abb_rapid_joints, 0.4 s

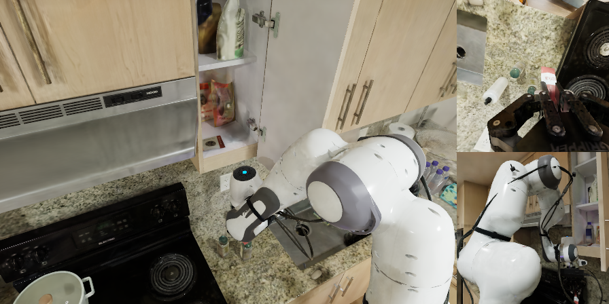R joints 17 16 -5 -138 -9 158 0, 505 102 385, 10 -6 -99, -37 92 -10, 17. Camera -85 388 1282, 74 -28 -61, -34 -94 1
MoveAbsJ [17.0,15.7,-4.6,-137.9,-9.2,158.1,0.2], vmax, fine, tool0;
g_MoveTo 16.7;

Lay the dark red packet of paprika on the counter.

MoveAbsJ [16.9,27.8,-3.8,-129.5,-11.1,153.6,-3.7], vmax, fine, tool0;
g_MoveTo 0.1;
